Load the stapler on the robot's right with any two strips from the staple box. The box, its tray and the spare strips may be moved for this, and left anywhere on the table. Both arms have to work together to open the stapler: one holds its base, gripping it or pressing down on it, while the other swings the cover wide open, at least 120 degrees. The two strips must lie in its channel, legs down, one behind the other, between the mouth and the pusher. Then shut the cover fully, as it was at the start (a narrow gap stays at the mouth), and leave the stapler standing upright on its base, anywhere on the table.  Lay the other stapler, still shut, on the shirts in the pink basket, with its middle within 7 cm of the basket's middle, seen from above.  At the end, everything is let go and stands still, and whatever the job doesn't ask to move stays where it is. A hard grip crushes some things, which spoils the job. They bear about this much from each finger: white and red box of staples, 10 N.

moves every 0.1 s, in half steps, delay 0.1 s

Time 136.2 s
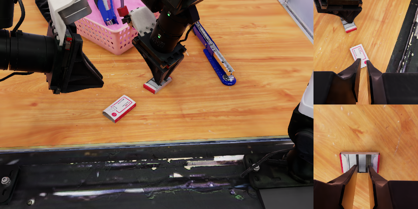C547 R501606370469592525565501576019 L474579341580544540545499411008

R500470502
R498472504
R498472504
R496470506
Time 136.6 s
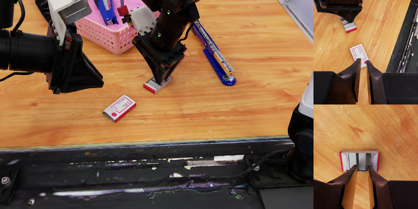C547 R501606370470592524565501576019 L474579341580544540545499411008

R496472506
R498478504
R500484502
R500490500
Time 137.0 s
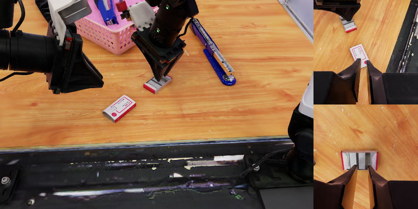C547 R501603371470592525565501576019 L474579341580544540545499411008

R498494500
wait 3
R494500498
R492500493500498502500
R492510495
R494518496
R494522496
R494528496
